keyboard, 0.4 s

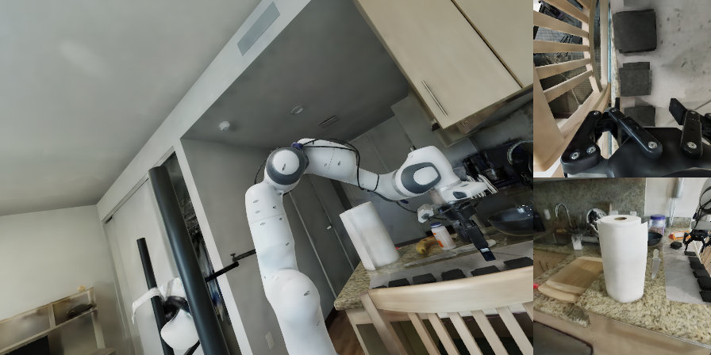R 558 297 657, 1 100 1, 63 -1 78, 75. Camera 346, 9 -22 97, 93 38 0

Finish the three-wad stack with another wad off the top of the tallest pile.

> d50 r2 s8 e6 x1
